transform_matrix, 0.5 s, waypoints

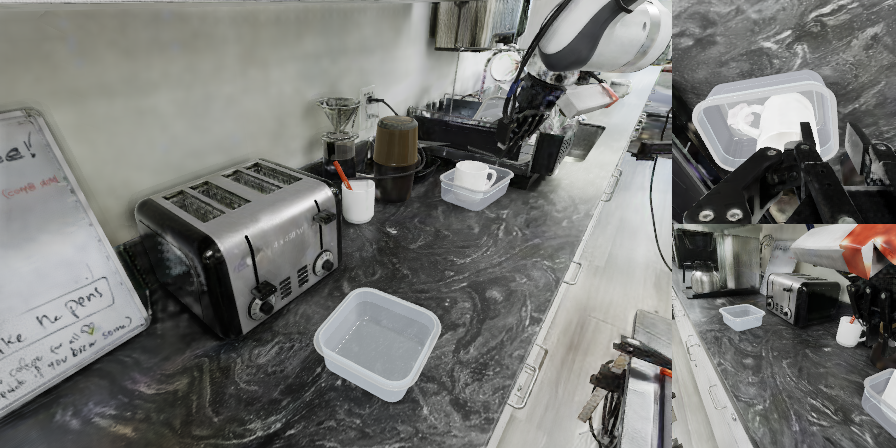R 509 -298 169, 29 -10 -95, 33 94 0, 30. Camera 321 519 447, 55 -66 -52, -78 -63 -3
matrix: -0.897 0.333 0.292 0.509 0.316 0.943 -0.105 -0.298 -0.310 -0.001 -0.951 0.169; gripper: 0.030

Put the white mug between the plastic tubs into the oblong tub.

done
